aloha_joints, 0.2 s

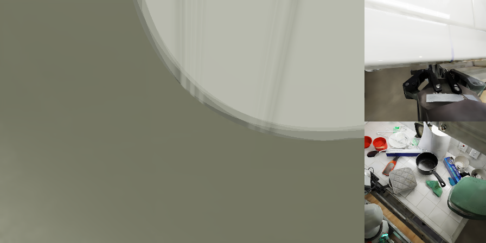R joints 58 36 0 -145 -84 152 -36, 212 252 -105, 36 -29 -89, -5 -96 29, 19. Camera -1058 1280 964, 31 -78 -54, -93 -37 0
[1.013, 0.623, -0.007, -2.523, -1.458, 2.650, -0.624, 0.23]

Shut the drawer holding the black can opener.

[1.027, 0.637, -0.019, -2.506, -1.460, 2.607, -0.605, 0.00]
